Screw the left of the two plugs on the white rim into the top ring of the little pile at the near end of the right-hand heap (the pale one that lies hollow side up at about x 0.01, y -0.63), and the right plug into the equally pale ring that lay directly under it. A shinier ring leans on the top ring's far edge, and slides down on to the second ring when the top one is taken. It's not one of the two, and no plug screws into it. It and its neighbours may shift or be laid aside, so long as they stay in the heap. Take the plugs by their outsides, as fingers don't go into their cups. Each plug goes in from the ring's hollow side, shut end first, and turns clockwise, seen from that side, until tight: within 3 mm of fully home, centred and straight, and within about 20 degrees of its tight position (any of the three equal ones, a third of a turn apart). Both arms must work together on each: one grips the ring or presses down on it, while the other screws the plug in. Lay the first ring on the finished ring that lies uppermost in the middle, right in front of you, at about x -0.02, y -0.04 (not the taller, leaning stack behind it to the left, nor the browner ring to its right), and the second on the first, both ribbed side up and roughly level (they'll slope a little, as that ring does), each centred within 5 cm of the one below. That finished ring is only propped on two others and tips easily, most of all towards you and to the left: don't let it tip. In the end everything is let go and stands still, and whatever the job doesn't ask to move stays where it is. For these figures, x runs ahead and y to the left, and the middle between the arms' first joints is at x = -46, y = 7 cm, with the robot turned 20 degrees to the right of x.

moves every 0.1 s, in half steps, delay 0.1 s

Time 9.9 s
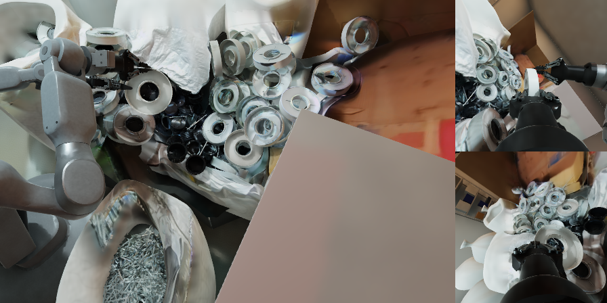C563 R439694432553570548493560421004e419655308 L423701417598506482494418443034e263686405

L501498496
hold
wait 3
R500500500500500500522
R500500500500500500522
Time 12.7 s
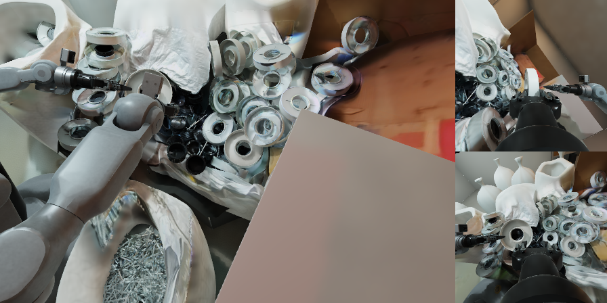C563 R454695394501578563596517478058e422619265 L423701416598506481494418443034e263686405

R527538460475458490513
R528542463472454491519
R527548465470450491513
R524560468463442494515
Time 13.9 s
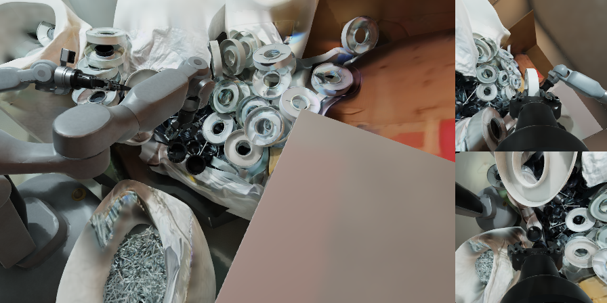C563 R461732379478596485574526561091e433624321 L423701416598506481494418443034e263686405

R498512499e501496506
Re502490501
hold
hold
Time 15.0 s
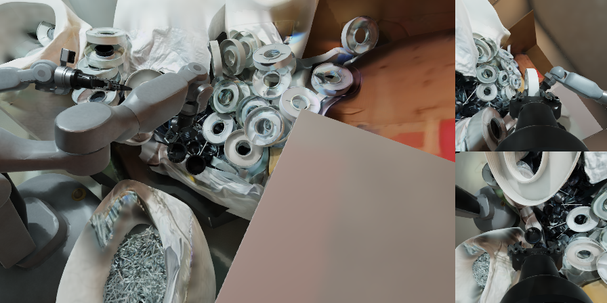C563 R459737380478596485575526561091e432626324 L423701417598506481494418443034e263686405

R477546499
R486538493e497506508
R495526494e498500506
R497518493
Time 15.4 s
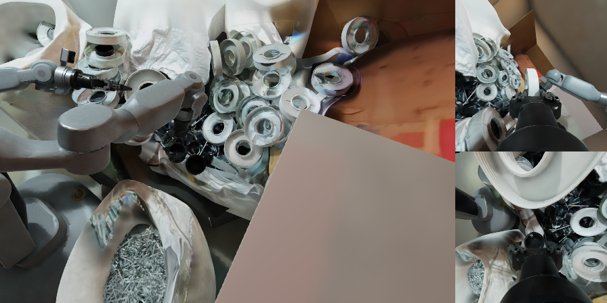C563 R454746381478596485574527561091e430629325 L423701417598506481494418443034e263686405

R499508497500500500460
R498506496500500500460
R499502497500500500460
R498502499500500500460
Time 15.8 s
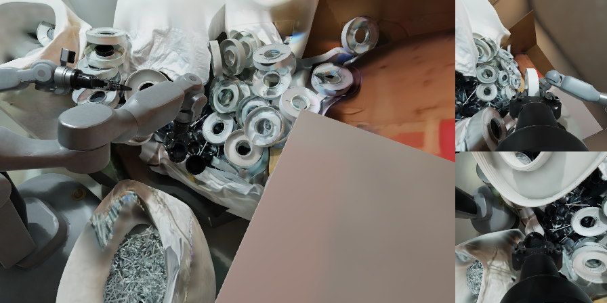C563 R454747381478596485574527561073e430630326 L423701417598506481494418443034e263686405

R498502499500500500460
R498502499500500500460
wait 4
R504480501
R508458503
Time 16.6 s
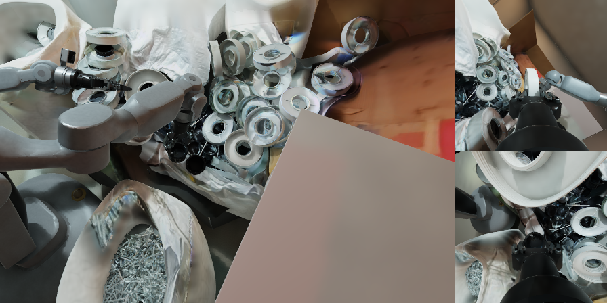C563 R454747380478596485574527561073e431629325 L423701417598506481494418443034e263686405

R515412513515480503490
R517378521529458503490
R514370522544442499490
R501378527554434496490
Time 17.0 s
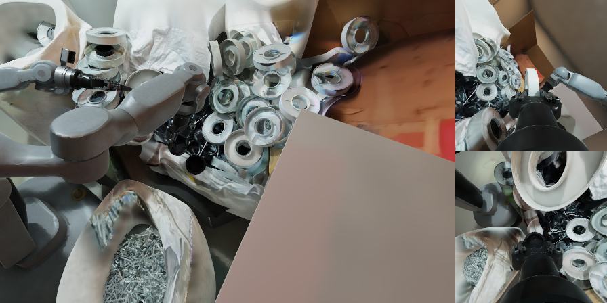C563 R457730382479597494560518578073e434620315 L423701417598506481494418443034e263686405

R491388523555432487490
R489394526556434478490
R477402530554434471490
R475408529551436465490
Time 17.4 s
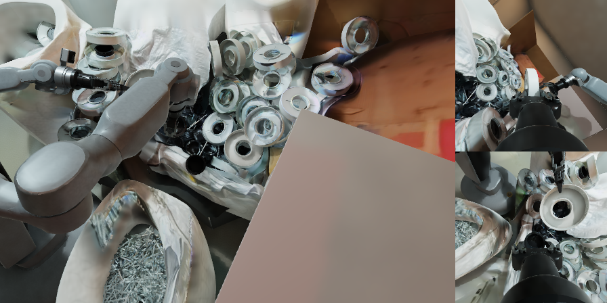C563 R457707387488596527511474596073e433610289 L423701417598506481494418443034e263686405

R467414538546434461490
R465420541542434461490
R456434554538434466490
R455448559534436468490
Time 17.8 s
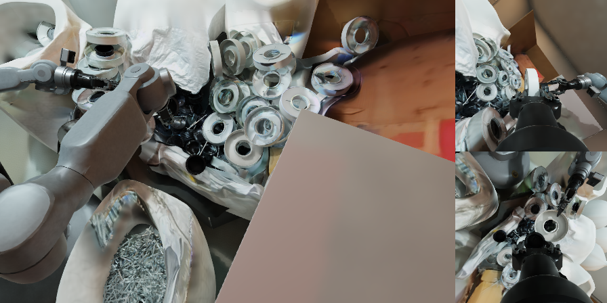C563 R452691396495585552457451576073e429607275 L423701417598506481494418443034e263686405

R453474565523446474490
R455490566514458480490
R463500562507476490490
R477508545502494497490
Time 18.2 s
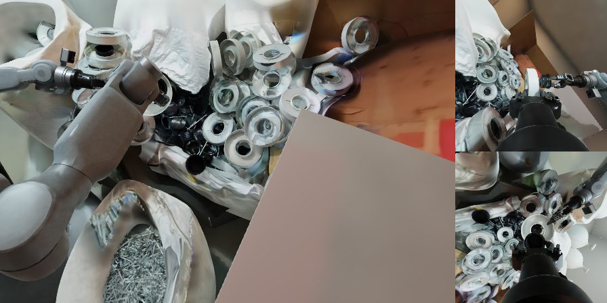C563 R443688407490579560430451553073e429608276 L423701417598506481494418443034e263686405

R493506524
R497502508
hold
hold
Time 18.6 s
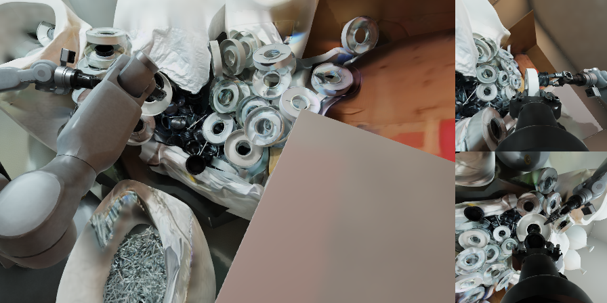C563 R441689411490579560429452552073e431609280 L423701417598506481494418443034e263686405

R493510495
R484520491
R473532486
R470534487
R476530493
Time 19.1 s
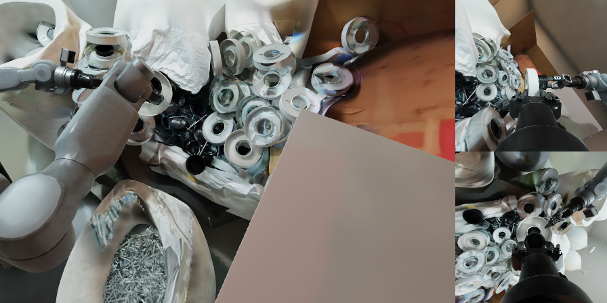C563 R438693410491579560429452552073e430610279 L423701417598506481494418443034e263686405

R484524499
R493516507
R493514510
R498514511
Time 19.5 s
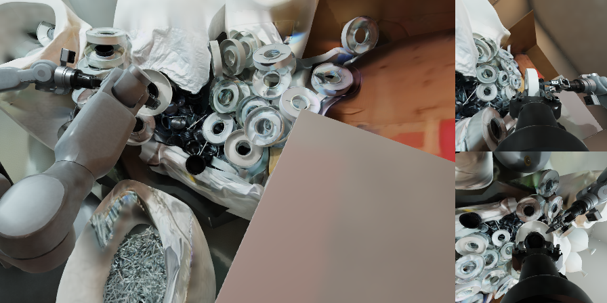C563 R435698410490579560429452552073e431610280 L423701417598506481494418443034e263686405

R500516510e506492516
R501516513e506490519
R503512514
R503506509
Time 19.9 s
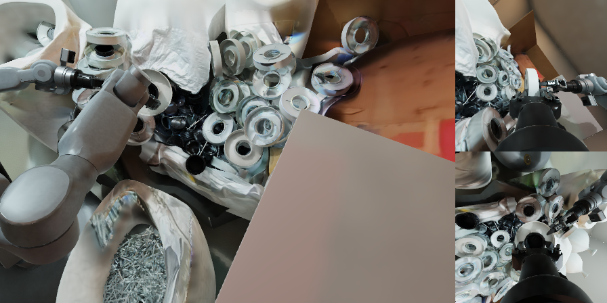C563 R435701412490579560429452552073e432610282 L423701417598506482494418443034e263686405

R501502503
R501498503
hold
R499512512
R497526522
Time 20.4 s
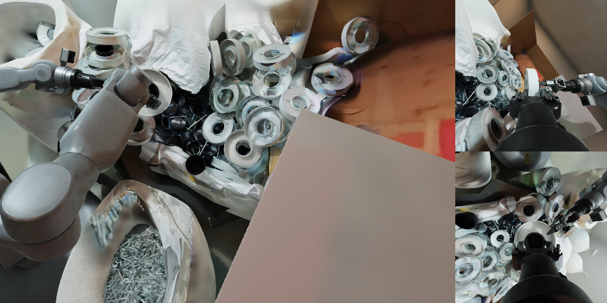C563 R435702413490579560429452552073e432610284 L423701417598506482494418443034e263686405

R499520516496522519490
R499508504494546537490 L502496494
R502502501491560545490 L502492489
R500502500492564548490 L502492489
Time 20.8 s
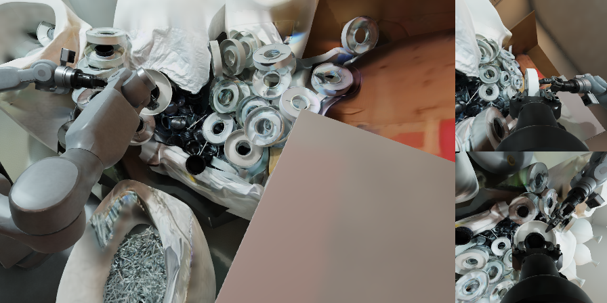C563 R434704415489579560459441570073e433612286 L423703418598507482496419442034e263686405

R500502500491560545490 L504492491
R500502500492558543490 L503492492
R502486489496532524490e494512484 L503492492
R506472477498508506490e491502470 L503492492
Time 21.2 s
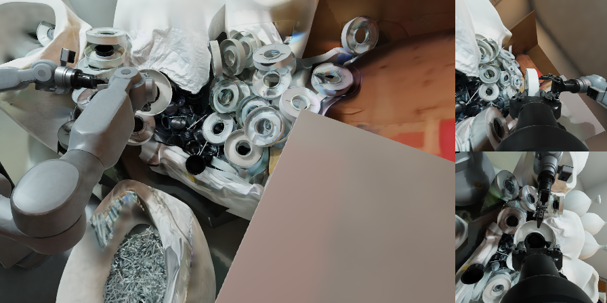C563 R434704415490579560502440580073e432613286 L423702418598507482495419442034e263686405

R504476483 L502496497
R501490496 L498508506
R499496502 L497512512
R499496502 L498510511
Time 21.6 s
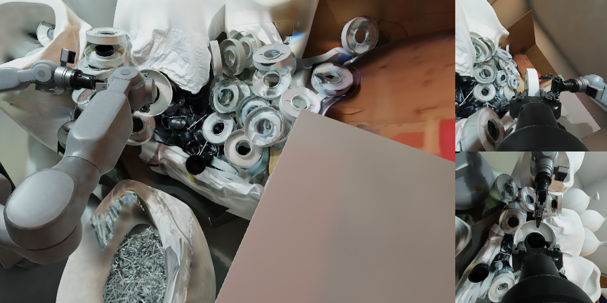C563 R435701412490580560505441580073e431614282 L423700415598505481493418443034e263687404

R499496502 L498510511
L496510509
L497510508
L497508508
L497508508
L498508506
L498508506
L498508506
L499506504
L498506503
L499506502
L499506502
L499506502
L499506502
L499506502
L499506502
L500506500
L500506500
L500506500
R502496497 L498506499
R502490494 L498506499
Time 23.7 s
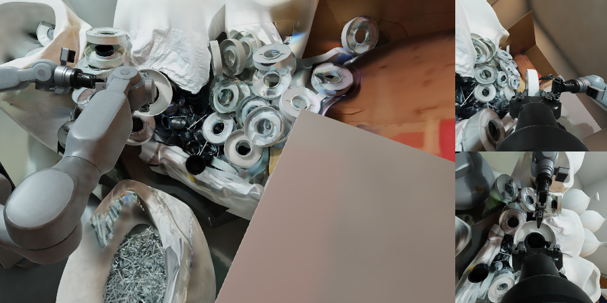C563 R434701412490580560505441580073e431613282 L423700416598505481493418443034e263686405

R502492494 L498506499
R502494497 L499510502
R503496499 L499512502
R504496501 L497512501
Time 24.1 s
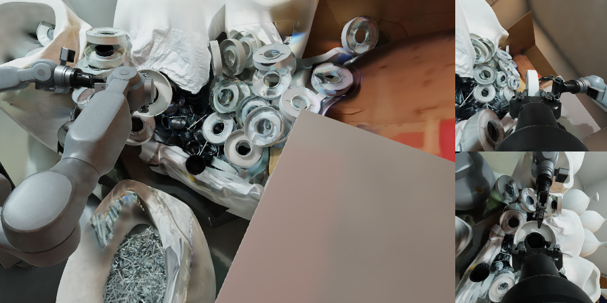C563 R434700411489580560505441580073e431613282 L424699416598504481493418443034e263686405

R503498502 L497512501
R503498502 L497512501
L497512501
L497512501
L497512501
L497512501
L498512499
L498512499
L498512499
R500512510496522517490 L497514498
R496524519493544534490 L497514498
R498522513493552539490 L497512493
R499512502491552538490 L499504484
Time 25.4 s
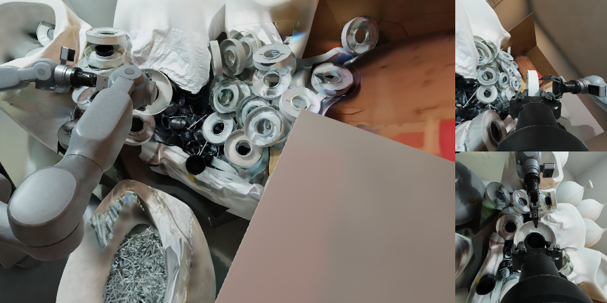C563 R434702414489579560530446578073e432615284 L423700419598506483495419442034e263686405

R501506498494530523490 L500498483
R501506498498508506490 L500498486
R501506498 L501498488
R500506500 L501498491
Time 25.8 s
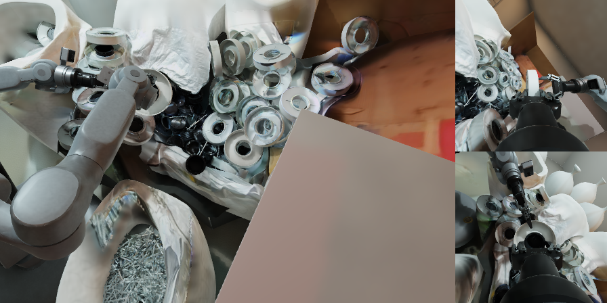C563 R434702414489580559551453572073e431616284 L423701418598506483495419442034e263686405

R500506500 L501496491
R498504499 L502496494
L501496496
L502496497
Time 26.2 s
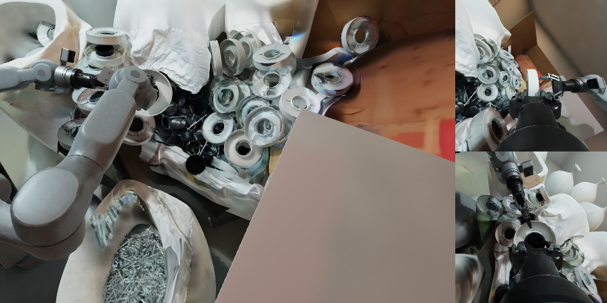C563 R434702414489580559551453572073e431616284 L423702417598506482495419442034e263686405

L502496497
L502496497
L501496498
L501496498
L501496498
L501496498
L501496498
L501496498
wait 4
R500502500498522518490
R500502500492546536490
R500500500492556543490
R501500503492556543490
R499500502496530524490
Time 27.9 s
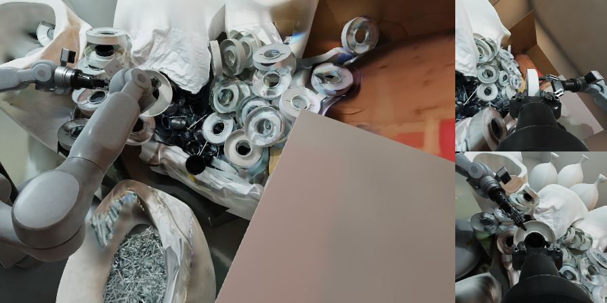C563 R434703413489580559585477548073e431617283 L423702417598506482495418442034e263686405

R499500504499506504490
R500496507
R500496507
R500496507
R500496507
R500496507
R500496507
R500496507
R500496507
R500496507
R500496507
R500496507
R500496507499522516490
R500496507496544534490
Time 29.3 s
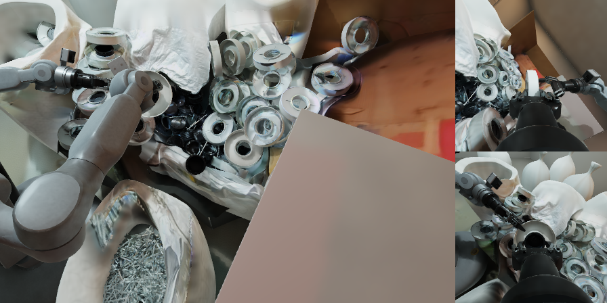C563 R434704413489581558590484540073e431618283 L423701418598506483495419442034e263686405

R500492510499530523490 L499502494
R505486513504508505490 L498506489
R507484515 L498508489
R504484515 L498508489
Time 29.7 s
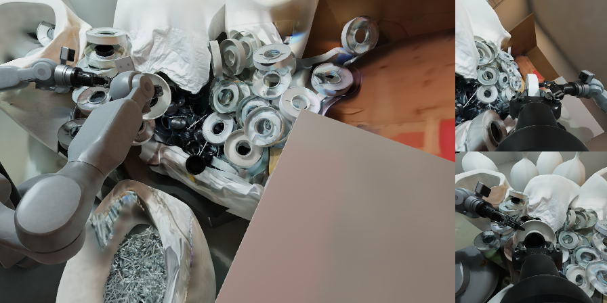C563 R434705412488581557596494528073e430620283 L423700419598505483494419442034e263686405

R504484515 L498508489
R505484513 L498508489
R505484513 L498508489
R505484513 L496508488
R505484513 L496508488
R505484513 L497508486
R505486513 L496508488
R505486513 L496508488
R505484513 L496508488
R503490507 L499504494
R501496498 L500500500500500500490
R501496498503500499514
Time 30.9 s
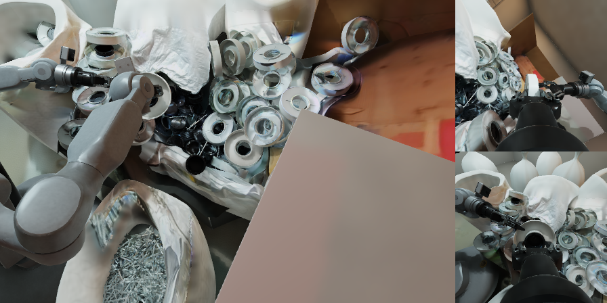C563 R434704412489580559596493528073e430620282 L424700419598505483494419442034e264686405

R500498500502498501510
R501498503502498501508
L498504511
L498502513
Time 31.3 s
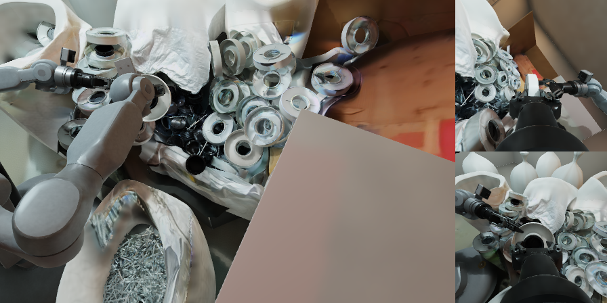C563 R434704412488580559596493528082e430619281 L424700416598505482493418443034e264687404

L498502513
L499502512
R504484483 L498502511
R510466468 L500502507
R546452447498518499495
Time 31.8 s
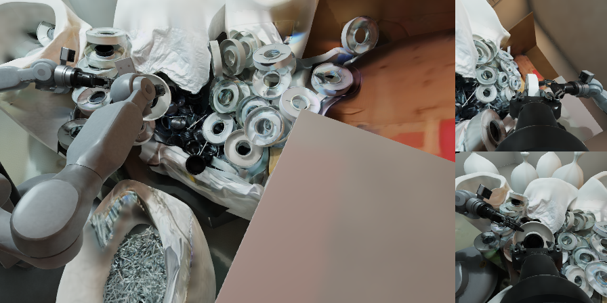C563 R436701409488580559596493528082e429618278 L423700418598505483494418442034e263686405

R572448433499536502495 Le496494517
R599476437502550501475 L476480503511500498490e468488522
R608510448503558502478 L449462504524502497490
R603552459504556505466 L425452507555496494490
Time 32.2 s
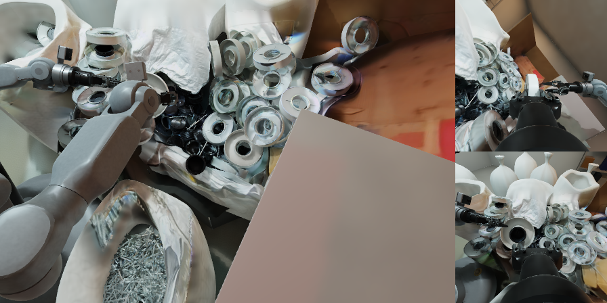C563 R453694399505579562600493500066e426614269 L420699419598506483494422438034e259685407

R606568469507554505477 L415452507583490492490
R598588480509548504475 L415464497594490494490
R588600488509542504485 L423476489593492498490
R579614494508538503490 L430488493593492503490e422460507
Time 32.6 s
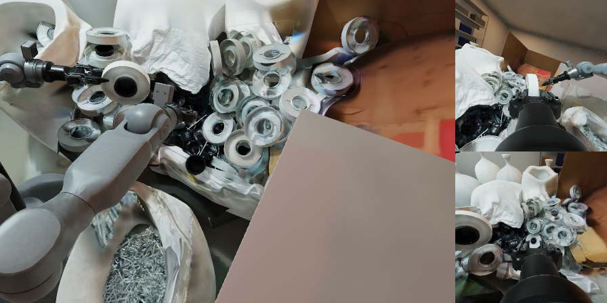C563 R474707395527575561593497463033e426618270 L404693422599511495499471404034e240678411

R573618499508534503500 L430498496593492506490e430462503
R560626505505526503500 L432508497593494510490
R557628505503522502500 L433516498590494513490
R549626509503514502500e485592565 L434530501589494519490
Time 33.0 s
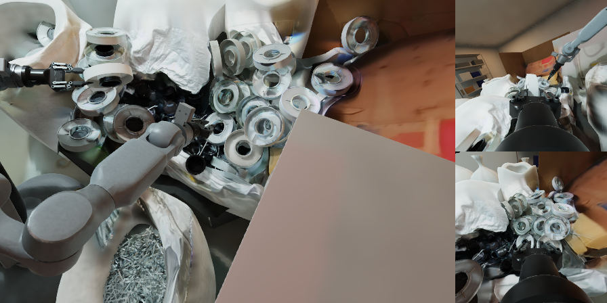C563 R490732398540571559582502443026e426632283 L388695424598515513504548413034e225668414

R541624511502508501500e477592569 L432544500588494524490
R533606505499508502500 L431566509586496527490
R525586503 L430586513583496530490e477486491
R519560504 L442600518550494522490e486502478
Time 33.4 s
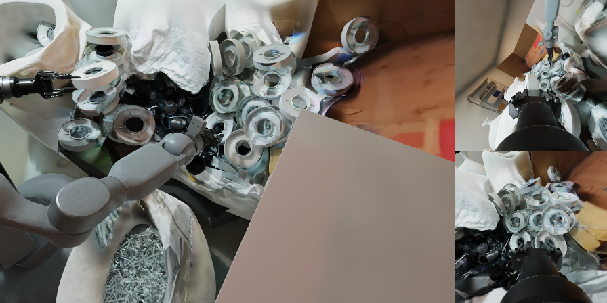C563 R495750401541571558580503440026e424645295 L376704426594520527495588453034e219663415

R512546501 L455602516513494509490
R506524499 L474578516
R502510497 L484564513
L494530505
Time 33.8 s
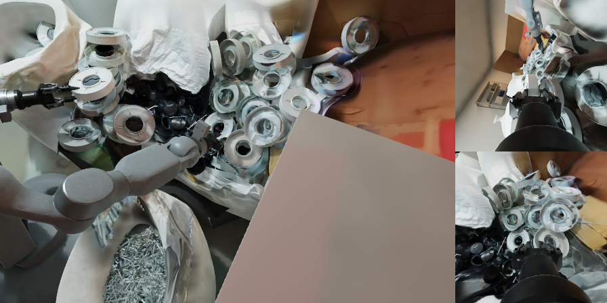C563 R498757402542571557579502439026e422650301 L368722430592523533489593466034e218664412

L497512501
R496502502
R496502502
hold
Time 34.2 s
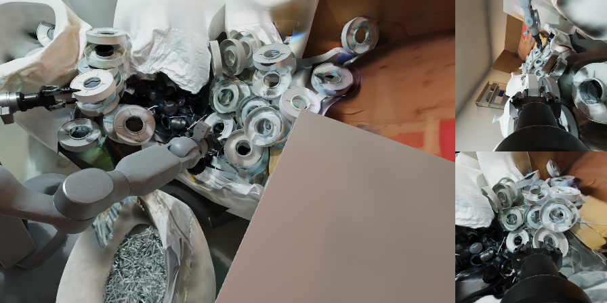C563 R498758402542571557579502439026e422650301 L367725430592523533489593466034e219665411

hold
hold
hold
R506512509 L505506496
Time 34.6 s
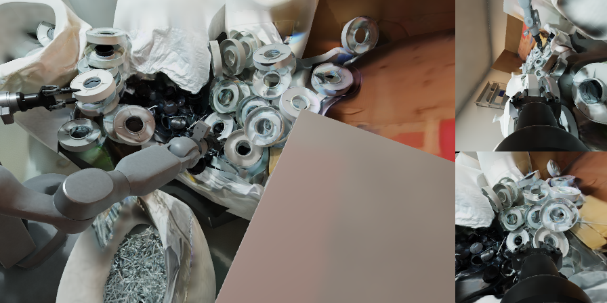C563 R498758402542571557579502439026e422651303 L367725430592523533489593466034e219665411

R514526519 L511516495
R522534525499500497500 L512522493
R530536520 L509522494499500497490
R530534516 L505520496
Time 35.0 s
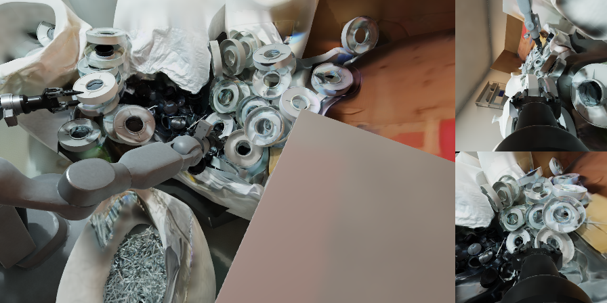C563 R499763407541570558580502440026e420654311 L369727429592522533490593465034e221667410

R529528510 L503518495
R524518504 L501512498
R520512499 L502506497
R515506496
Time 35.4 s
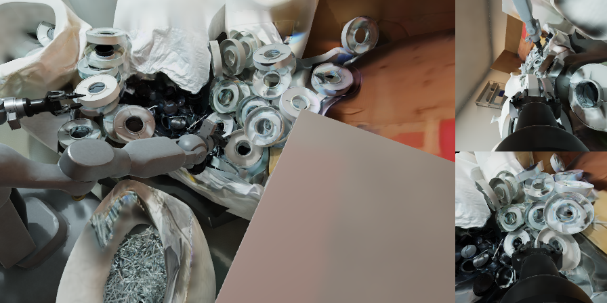C563 R502768411541570558580502440026e415658325 L370730429592521533491593465034e222669409

R511504498
R507502497501502498474
R504500498501502498474
R502500497500500500483
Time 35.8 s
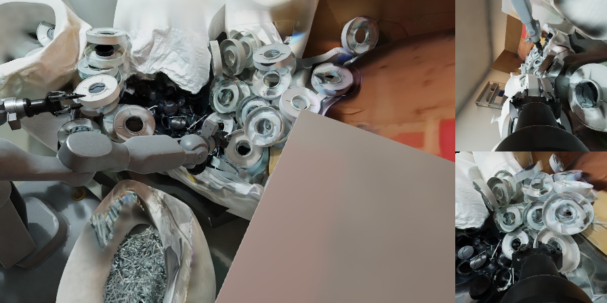C563 R504769411543570557580501439011e413658330 L370731429592521533491593465034e222669409

R497500501500500500495
R500500500500500500495
R499500502500500500495
hold
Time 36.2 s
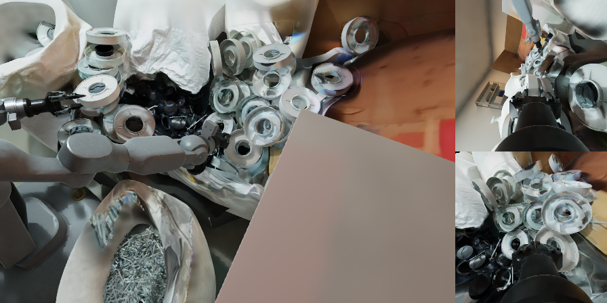C563 R504769410543570557579501439005e413658330 L370731429592521533491593465034e222669409

hold
hold
hold
R500486500 L500500500500500500514
R500472500499500502495 L499500502500500500510
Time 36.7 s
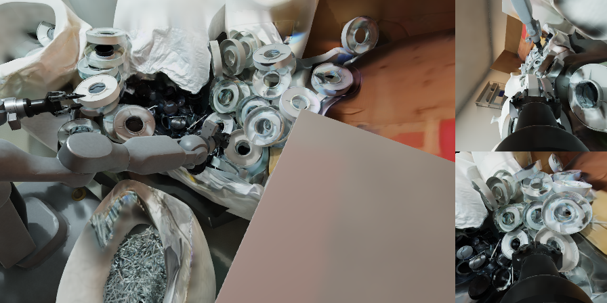C563 R504769410543570557579501439005e414658328 L370731429592521533491593465034e222669409

R501458503499500504495 L493500493500500500509
R503450507501502506495 L486504481
R505438511504502508495 L474504468
R507430515506502509495 L466504457
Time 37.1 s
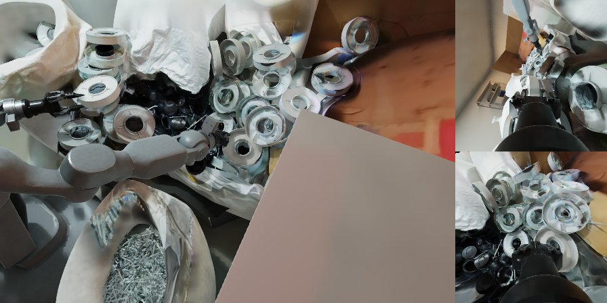C563 R503763409540573555579503438005e419654318 L369729427592520533492594466043e221668408

R510414517514508519495 L459480457497506501500
R511402520521512529495 L456460462496512499500
R514404519532520541495 L480436479460514487500
R515414520540526552495 L506426487424514477500
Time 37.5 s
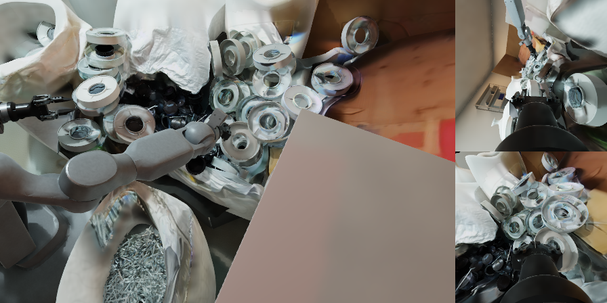C563 R503746412528573562569530434005e424648312 L362723417595521524492588454043e214662410

R517440514542532555495e493512514 L525426505418510475500
R523462506540538554495e486522527 L532442507420510482500e500492510
R516484501536544554495 L540452505423510489509e508506506
R509496504532546553495 L545456509426508491509
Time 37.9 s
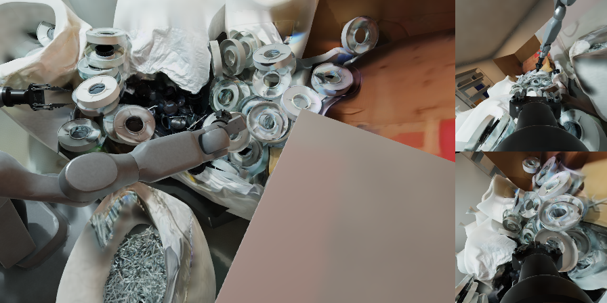C563 R504737415518563575538566436005e423650313 L367711418598516508498553415044e213658414

R498500511523548547495 L550458505425508492512
R490500515517550543496 L552468506425508497508
R472482527507544532496 L560472507422508500509
R464468536500540524496 L568476507421508502506
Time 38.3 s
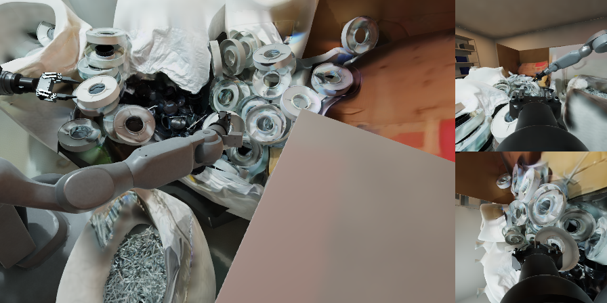C563 R503738416526560576491579440005e418657310 L378703419599512494494498400058e219662416

R450448548491536516496 L582480508416504506500e571560488
R440440549483534510496 L594486508409502508500e585568478
R420418557476528503496 L597488503419498508500
R406406559470522499496 L591500504432494511500
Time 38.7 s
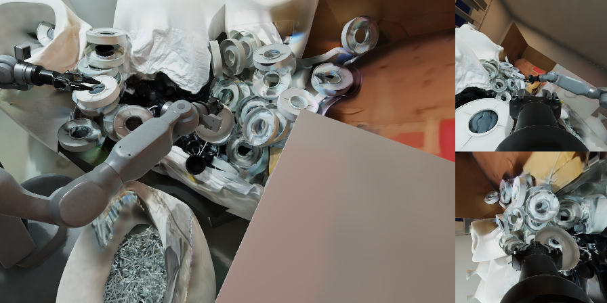C563 R496731421539572558464570438005e414661306 L396698419598509484493440420062e234673415

R397396558470512491496 L572508498456496508500
R395392554473502486496 L554510498476498503500
R389406538475492483496e503492541 L527514504489498502500
R384414532481486482496e501496534 L507508500
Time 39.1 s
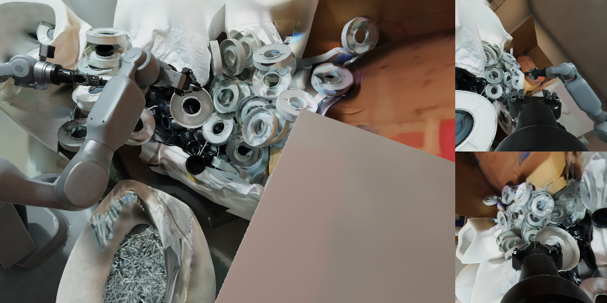C563 R474711429549580534464554424005e416659314 L410699419598509484498420440062e247680412

R375424523487480484496 L498506499
R375426516489476485496 L497504498
R389438509492474487496 L497504498
R406448506496476488496 L497504498
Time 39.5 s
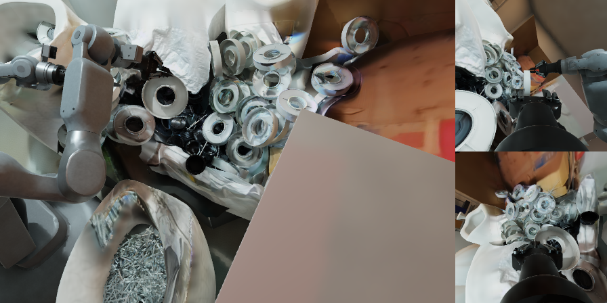C563 R452700431552579533478550416005e416658317 L410699419598509484498420441062e248681412

R431466499498480492496 L498504499
R444474500499484494496
R474488499499492497496
R489496502e508490498
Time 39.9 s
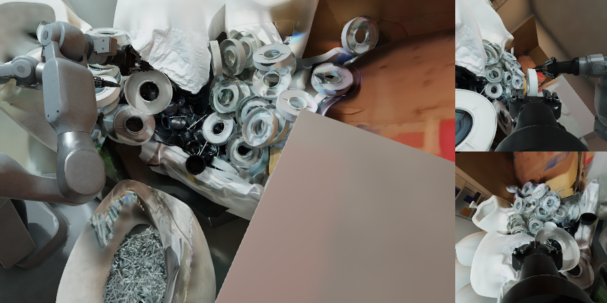C563 R439693431552577538491549413005e417657316 L410699419598509484498419441062e248681412

Re508490498
R503496499
R502496501
hold
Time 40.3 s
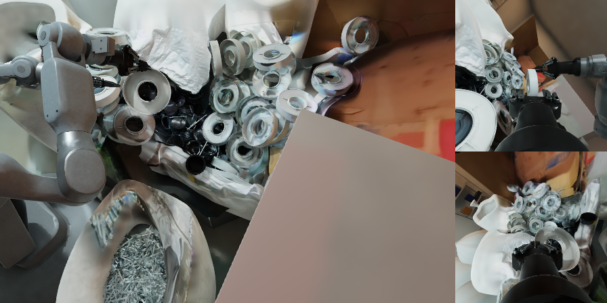C563 R439694431552577538492549413005e418656316 L410699419598509484498419441062e249681412

hold
L518498495497500501495
L536498490496500499495
L554496488496500499489
L557500491494498501491
L548500494497498501491
